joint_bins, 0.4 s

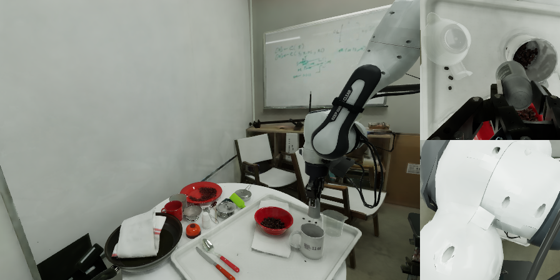R joints -28 26 2 -133 -2 158 -11, 458 -213 191, -2 1 -100, 21 98 1, 33. Camera 385 552 639, 55 -79 -26, -83 -55 -7

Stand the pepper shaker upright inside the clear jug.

112 128 125 128 132 127 114 0
